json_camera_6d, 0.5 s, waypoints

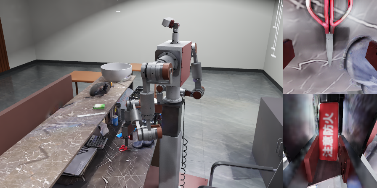R 162 242 2243, 0 98 21, 97 5 -24, 21. L -93 356 1855, 1 94 33, 33 -32 89, 84. Camera 1043, 0 -94 -34
{"right": {"position": [0.162, 0.242, 2.243], "rotation": [0.247, -0.201, 0.948, 0.969, 0.054, -0.242], "gripper": 0.021}, "left": {"position": [-0.093, 0.356, 1.855], "rotation": [-0.942, -0.105, 0.318, 0.335, -0.317, 0.887], "gripper": 0.084}}

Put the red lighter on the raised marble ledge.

{"right": {"position": [0.156, 0.148, 2.207], "rotation": [0.213, -0.157, 0.964, 0.976, -0.003, -0.216], "gripper": 0.015}, "left": {"position": [-0.093, 0.354, 1.857], "rotation": [-0.941, -0.109, 0.320, 0.337, -0.319, 0.886], "gripper": 0.084}}
